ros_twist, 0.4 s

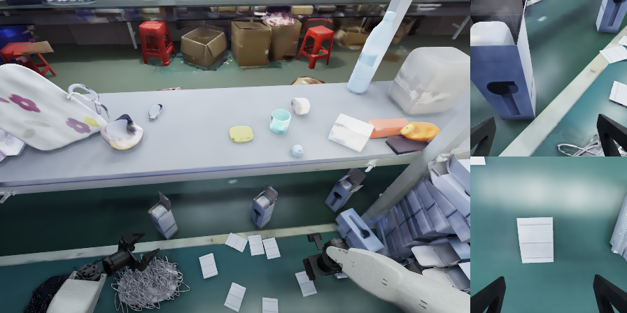R 400 -260 124, 5 0 -100, 20 -98 1, 78. L 486 362 149, 67 -60 -44, -67 -74 -1, 89. Base. Camera 159 59 1024, 66 -2 -75, 0 -100 2

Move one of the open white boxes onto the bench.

right_twist: {linear: {x: -0.017, y: 0.042, z: -0.117}, angular: {x: 0.00, y: 0.11, z: 0.05}}
right_gripper: {position: 0.075}
left_twist: {linear: {x: 0.047, y: 0.071, z: -0.104}, angular: {x: -0.13, y: -0.13, z: 0.06}}
left_gripper: {position: 0.089}
cmd_vel: {linear: {x: 0.001, y: 0.000}, angular: {z: -0.001}}
